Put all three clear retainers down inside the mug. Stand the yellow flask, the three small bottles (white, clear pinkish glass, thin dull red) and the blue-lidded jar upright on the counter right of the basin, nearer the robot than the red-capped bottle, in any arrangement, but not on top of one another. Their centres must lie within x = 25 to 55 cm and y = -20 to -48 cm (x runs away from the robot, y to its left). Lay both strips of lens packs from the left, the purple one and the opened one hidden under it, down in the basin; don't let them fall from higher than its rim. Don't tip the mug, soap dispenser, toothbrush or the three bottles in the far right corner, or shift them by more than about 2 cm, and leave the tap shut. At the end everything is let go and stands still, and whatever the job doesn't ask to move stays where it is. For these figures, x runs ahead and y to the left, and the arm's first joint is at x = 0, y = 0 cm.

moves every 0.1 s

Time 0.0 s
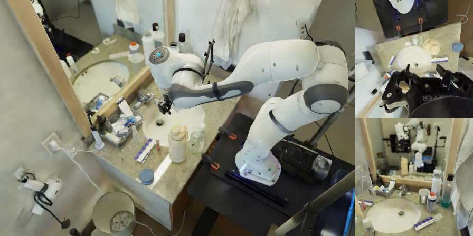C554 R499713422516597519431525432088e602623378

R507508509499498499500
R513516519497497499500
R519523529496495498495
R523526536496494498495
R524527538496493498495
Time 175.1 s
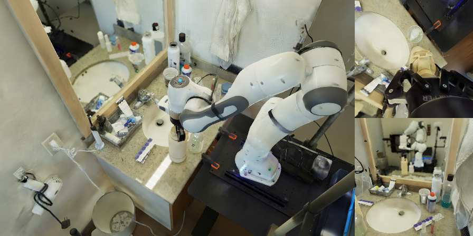C554 R501747407499600500523500403072e601623377

R500501500500501499460
R500501500500501499460
R500501500500501499460
hold
hold
hold
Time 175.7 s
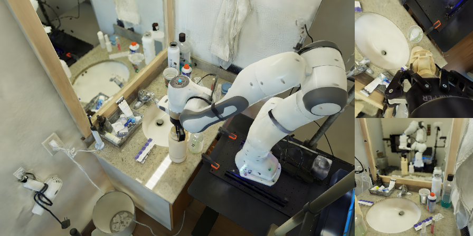C554 R501747407499600500523500403071e601623377

hold
hold
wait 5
R496490501
R492479502
R485479515
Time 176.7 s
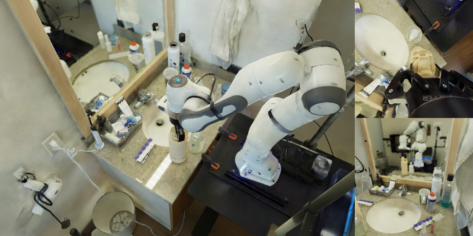C554 R501746407501600499522499402071e599622377

R476480529
R471484539
R476488546
R482491551
R487491554500498502490
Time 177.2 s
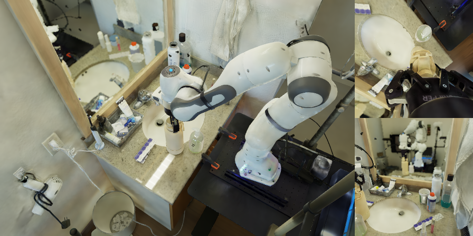C554 R496745420503600500520499402071e592621382

R489490542500497503490
R494488541501497504490
R499485541501497504490
R503483547502497504490
R502483539502497504490
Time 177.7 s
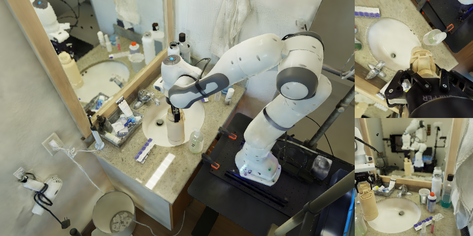C554 R498746435503600498520498402071e588621388

R507482539502497504490
R512481539502497504490
R517480542502497503490
R514480535502497503490
R519478533502497503490
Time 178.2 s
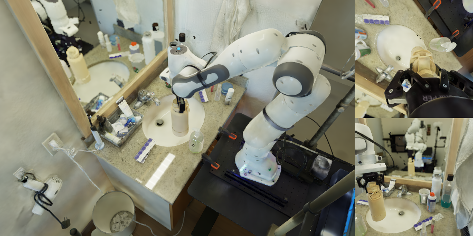C554 R504745448502600498520498402071e588621390

R523476532502497503490
R529474534502497503490
R524474527502497503490
R527474525502497503490
R531474524503497503490
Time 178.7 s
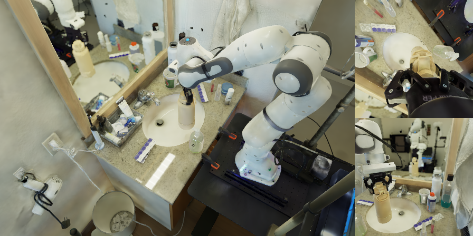C554 R513743458503600498520497402071e590621390

R536474526503497503490
R531476520503497503490
R533477519502497503490
R536478518502497503490
R540479520503496503490
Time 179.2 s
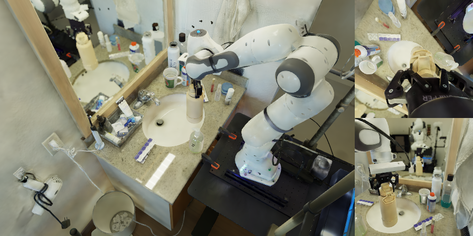C554 R525740467503600497520497402071e594621388

R533480516503497504490
R534481515503497504490
R536482514503497504490
R541483516503496503490
R533484512502496503490
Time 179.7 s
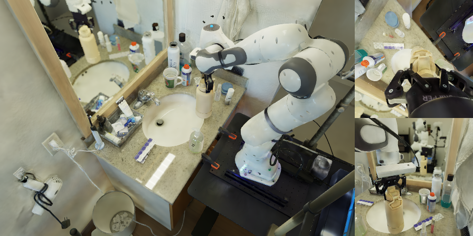C554 R538738474503600498520497402071e597621386

R535486511502497503490
R536488511502497504490
R542490512503497504490
R533490509503496504490
R529496506503496504490
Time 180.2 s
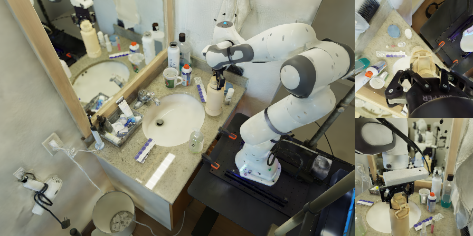C554 R553739479503600497519496402071e599621385

R523500504504496504490
R521503504504496504490
R518503506505497504490
R510499506505497505490
R503500505505497505490
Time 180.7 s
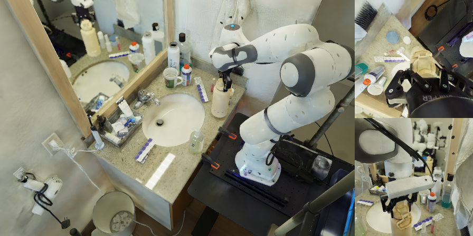C554 R561743480504600496519495402071e600621385

R499501505505496504490
R497503505505496504490
R497503505504496504490
R497502506504497504490
R497501506504497504490
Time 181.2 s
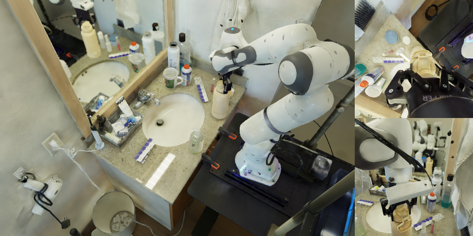C554 R561747479503600496520495402071e599621387

R496501506505497504490
R496503505504497504490
R497503504504497504490
R497503503504497504490
R497503503503497504490
